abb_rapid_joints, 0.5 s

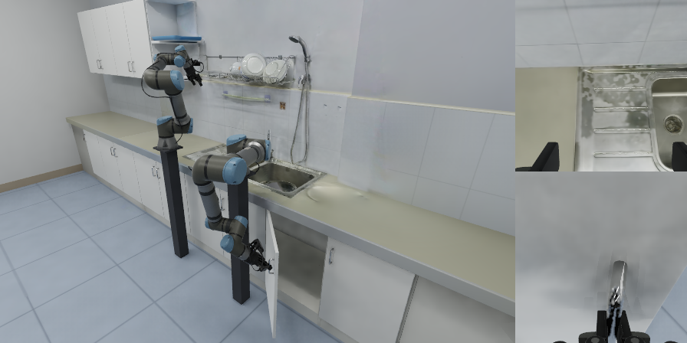R joints -68 -6 113 -166 -53 -135, -149 -753 523, 62 -42 -67, -56 -83 0, 10. L joints -46 -55 -109 -85 72 41, 380 439 1341, 48 0 -88, -1 -100 0, 87. Camera -1088 -1492 1600, 69 61 -39, 66 -75 0
T_ROB_R: MoveAbsJ [-68.2,-5.8,113.1,-166.0,-53.4,-134.8], vmax, fine, tool0;
T_ROB_R: g_MoveTo 10.2;
T_ROB_L: MoveAbsJ [-45.8,-55.0,-109.2,-85.1,71.8,41.1], vmax, fine, tool0;
T_ROB_L: g_MoveTo 87.1;

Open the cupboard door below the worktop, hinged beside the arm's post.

T_ROB_R: MoveAbsJ [-74.3,-5.4,114.9,-167.5,-54.2,-136.2], vmax, fine, tool0;
T_ROB_R: g_MoveTo 0.0;
